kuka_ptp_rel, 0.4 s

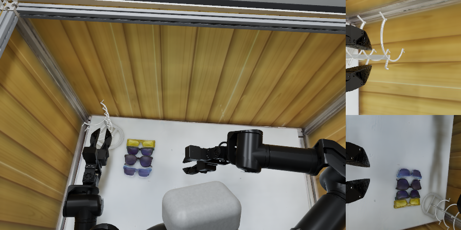R joints -90 -49 94 -132 -68 52 11, 338 -1 212, 8 53 -85, 100 -1 9, 22. L joints 22 18 17 -125 19 27 -4, 492 361 200, 97 0 -26, -2 -100 -6, 27. Camera 41 60 1270, 45 -1 -89, 2 -100 1

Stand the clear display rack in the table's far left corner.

R: GRIP(23.0)
L: PTP_REL {A1 3.03, A2 1.90, A3 0.29, A4 -1.74, A5 2.69, A6 -1.17, A7 2.01}
L: GRIP(27.7)
